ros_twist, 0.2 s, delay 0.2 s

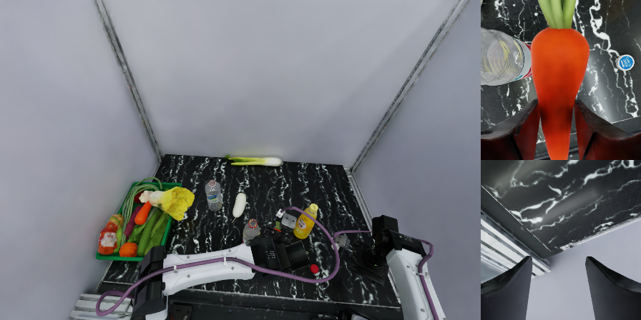R 164 -403 127, 9 -7 -99, 89 -45 11, 52. L 193 -53 185, 69 -14 -71, -31 -94 -12, 32. Camera -64 42 868, 70 4 -72, 7 -100 1

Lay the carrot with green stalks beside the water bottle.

right_twist: {linear: {x: 0.000, y: 0.000, z: 0.000}, angular: {x: 0.00, y: 0.00, z: 0.00}}
right_gripper: {position: 0.052}
left_twist: {linear: {x: 0.042, y: -0.039, z: -0.107}, angular: {x: 0.04, y: 0.19, z: 0.19}}
left_gripper: {position: 0.000}
